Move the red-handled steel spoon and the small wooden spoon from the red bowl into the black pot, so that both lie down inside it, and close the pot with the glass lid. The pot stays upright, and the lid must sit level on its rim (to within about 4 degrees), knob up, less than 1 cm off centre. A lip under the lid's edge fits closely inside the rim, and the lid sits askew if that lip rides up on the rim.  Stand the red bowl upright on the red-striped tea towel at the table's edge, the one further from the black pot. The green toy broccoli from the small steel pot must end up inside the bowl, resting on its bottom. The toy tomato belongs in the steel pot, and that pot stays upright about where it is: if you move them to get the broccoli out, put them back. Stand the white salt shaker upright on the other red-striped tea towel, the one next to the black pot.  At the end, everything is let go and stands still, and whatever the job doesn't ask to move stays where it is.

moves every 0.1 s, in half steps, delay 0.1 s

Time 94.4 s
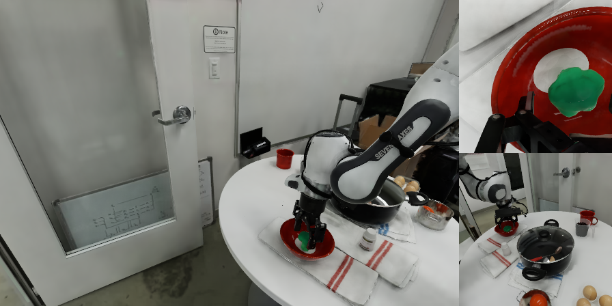C527 R559642376492599485519487403078e639498348

R504496497
R504498497
R502474500
R502448500
R502408500
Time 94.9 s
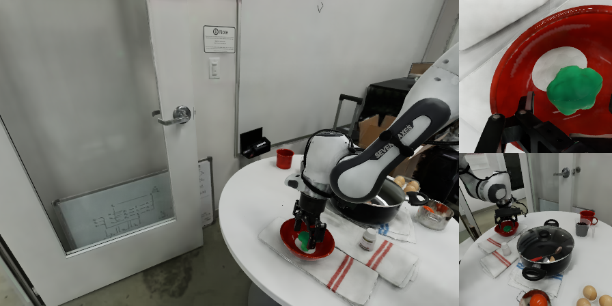C527 R559641376492598484519486403078e640496348

R508376497
R513368492
R521370489
R524396485
R524422483
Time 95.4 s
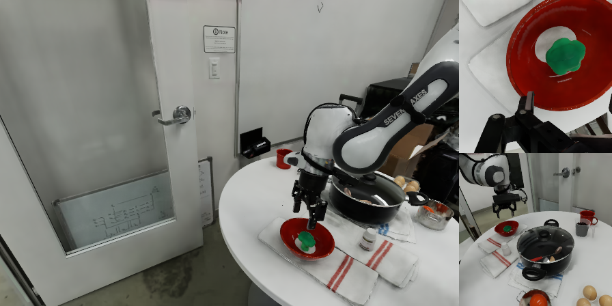C527 R556622378491598485521487403078e643484348

R522454481
R518478481
R514492484
R510496486
R507494489
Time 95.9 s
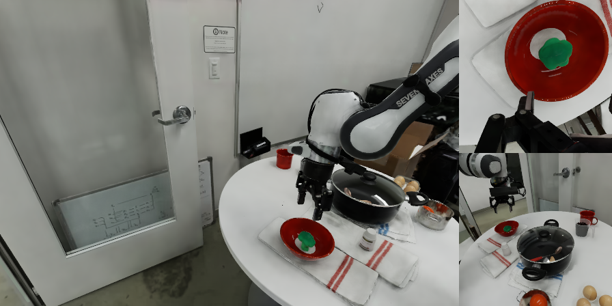C527 R558615377493599485522487403078e645476347

R503492494
R501492496
R500494500
hold
hold
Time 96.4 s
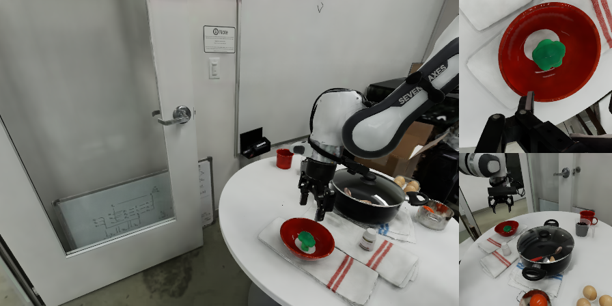C527 R559614375493598484520485403078e645475346

R499504504
R499506504
R499504504
R499504504
R496504503
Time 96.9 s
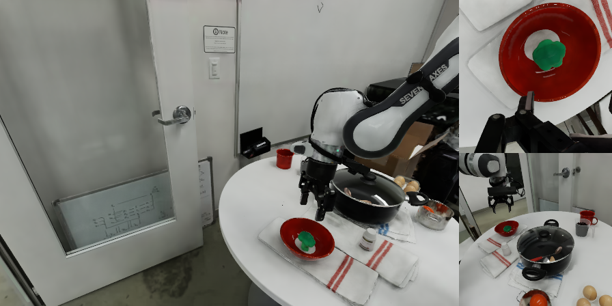C527 R559614376492598484519486403078e645475346

R496502501
R496502501
R498504500
R498504500
R498504500
R498504500
R498504500
R498504500
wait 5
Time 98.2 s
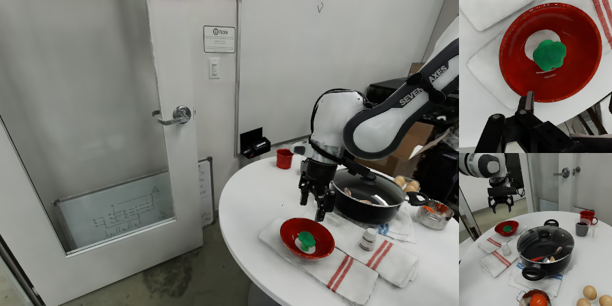C527 R559614376492598484519486403078e645475346

hold
hold
hold
hold
hold
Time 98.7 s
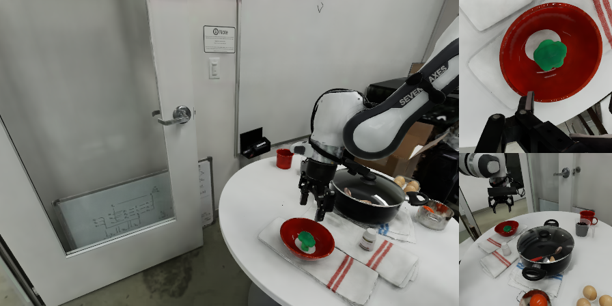C527 R559614376492598484519486403078e645475346

hold
hold
hold
hold
hold
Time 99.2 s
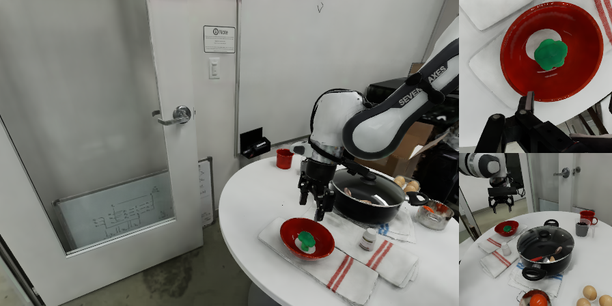C527 R559614376492598484519486403078e645475346

done
